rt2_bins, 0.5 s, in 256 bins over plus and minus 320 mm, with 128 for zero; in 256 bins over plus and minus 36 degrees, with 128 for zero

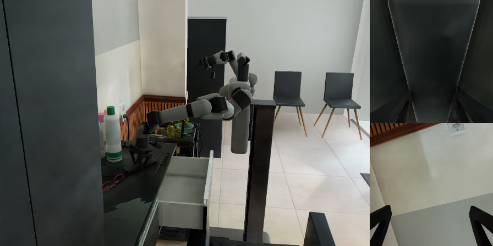R 278 -248 519, 93 1 -36, 10 96 28, 89. L 455 479 189, 13 16 -98, -76 64 0, 49. Camera 54 1790 891, 13 -93 -34, -99 -14 0

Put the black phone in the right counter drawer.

0 128 128 128 128 128 128 2 116 131 149 127 120 141 238
